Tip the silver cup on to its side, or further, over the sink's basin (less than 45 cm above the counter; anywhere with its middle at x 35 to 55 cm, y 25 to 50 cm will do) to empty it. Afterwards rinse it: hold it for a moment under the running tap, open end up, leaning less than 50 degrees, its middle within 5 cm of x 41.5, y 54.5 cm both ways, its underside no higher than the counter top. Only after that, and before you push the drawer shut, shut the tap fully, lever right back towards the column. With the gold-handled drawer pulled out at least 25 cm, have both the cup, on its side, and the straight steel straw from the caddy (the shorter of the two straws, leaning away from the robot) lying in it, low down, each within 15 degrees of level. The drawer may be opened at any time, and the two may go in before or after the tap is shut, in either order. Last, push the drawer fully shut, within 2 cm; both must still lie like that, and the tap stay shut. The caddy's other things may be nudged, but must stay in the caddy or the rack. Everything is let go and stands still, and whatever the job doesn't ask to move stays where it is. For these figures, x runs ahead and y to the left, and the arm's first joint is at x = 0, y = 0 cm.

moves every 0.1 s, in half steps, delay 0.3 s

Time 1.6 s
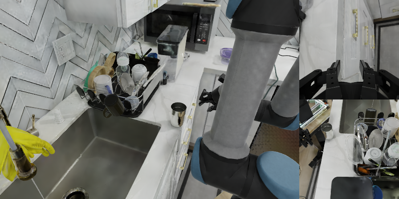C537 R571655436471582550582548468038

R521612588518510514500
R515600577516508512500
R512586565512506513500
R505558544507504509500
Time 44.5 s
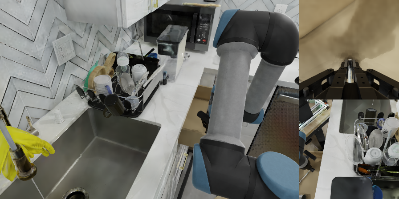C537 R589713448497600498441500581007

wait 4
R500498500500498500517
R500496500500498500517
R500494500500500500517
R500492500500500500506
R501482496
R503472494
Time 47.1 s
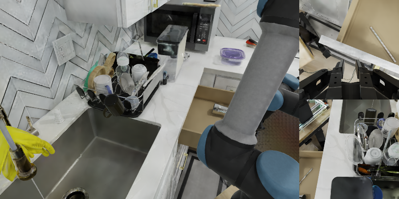C537 R621678418474596510502490599024

R498526496
R498514496
hold
hold
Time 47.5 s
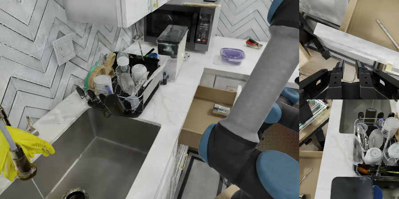C537 R622690417473596511505489599024

R496502499
R496502499
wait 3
R490502503
R483502506
R469500512
R462500515
R442500523501502506500
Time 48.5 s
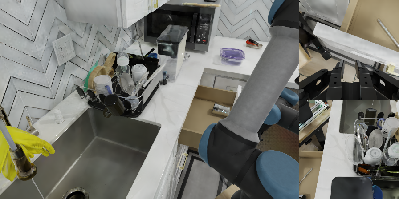C537 R621691417473596511504490599024

R429500529503502510500
R410500535504504516500
R402500538504504518500
R394500541504504520500
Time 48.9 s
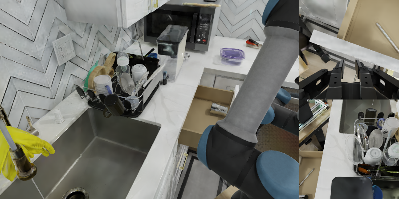C537 R613691420471595512505490599024

R394500543506504517500
R395500545506504517500
R395500545506504517500
R394500543504504520500
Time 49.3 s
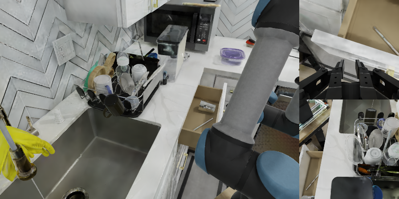C537 R596691427461591515509488599024

R394498543504504518500
R406498542504502516500
R414498539506502513500
R433500530505502511500
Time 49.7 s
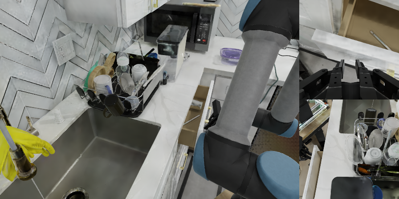C537 R576691434451585519513486598024

R445498525503502510500
R464498519503500506500
R474498515
R487500510
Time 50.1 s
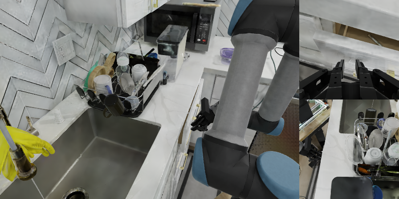C537 R561691440445580522516485598024

R495500507
R500500504
R500498504
R500498504
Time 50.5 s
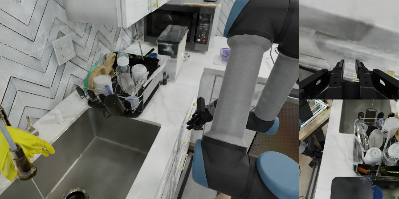C537 R557691442443579522516485597024

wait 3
R508496499
R517492494
R538482485500500502508
R552474478500500502508
R571462471500502500534
R580454466500502500527
R579454468500500500540
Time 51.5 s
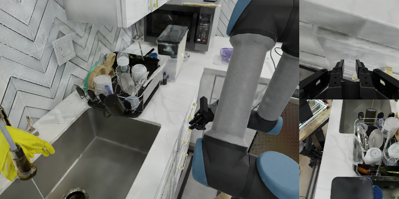C537 R561689441443579522516484597028

R567460472500500500532
R546474478500500498527
R532482482500500498514
R515494490498500500507
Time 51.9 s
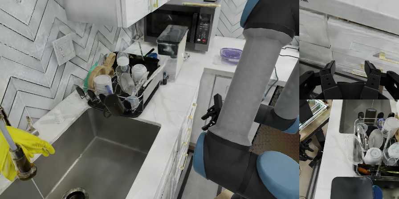C537 R575681436442578523517484597065

R507498493
R501500496
hold
hold
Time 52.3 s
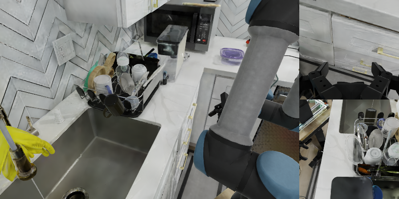C537 R580678433443579523517484597085

hold
hold
hold
hold
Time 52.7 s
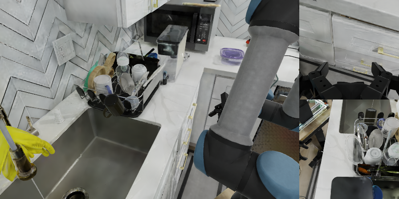C537 R580678433443579523517484597085

hold
hold
hold
hold
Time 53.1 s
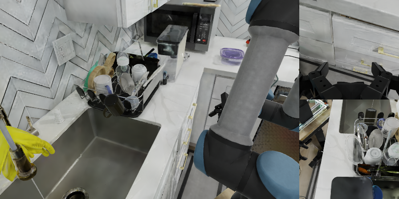C537 R580678433443579523517485597085

hold
hold
hold
hold
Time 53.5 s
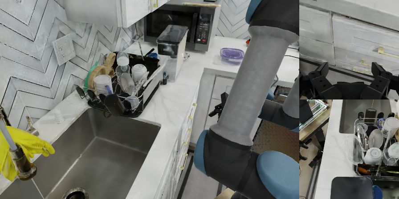C537 R580678433443579522517485597085

done
